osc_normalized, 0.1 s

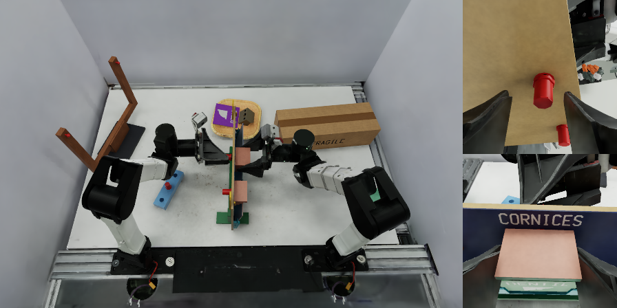R 279 -16 186, 4 100 0, 100 -4 1, 64. L 285 40 182, 2 -100 -3, -28 -3 96, 55. Camera -161 5 959, 51 1 -86, -1 -100 -2

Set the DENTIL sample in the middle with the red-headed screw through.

[0.000, 0.000, 0.000, 0.000, 0.000, 0.000, 0.49, 0.002, 0.000, -0.006, -0.002, 0.254, 0.001, -0.24]
